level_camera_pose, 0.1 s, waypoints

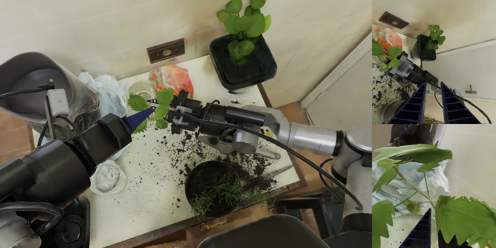R -104 718 308, -97 4 25, 21 -41 89, 12. L -74 465 180, 56 43 71, 54 -84 8, 27. Camera 840, 0 95 32, 100 0 0
R474680327403504525521459589012 L481616295556543571554416508027

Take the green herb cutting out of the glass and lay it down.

R474680327403504525521458588001
